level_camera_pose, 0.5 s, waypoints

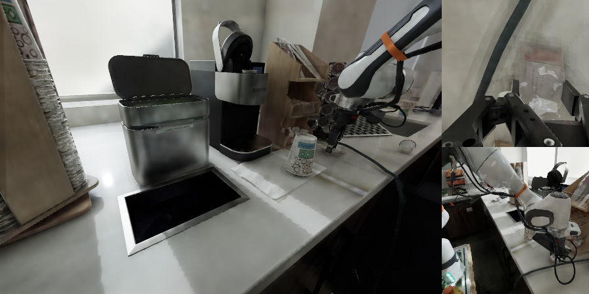R 452 292 647, -6 100 7, -72 1 -70, 50. Camera 313, 1 42 91, 100 -3 0
R613573412494600507428501430050

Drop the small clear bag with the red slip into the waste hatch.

R609534404495600506428501431010
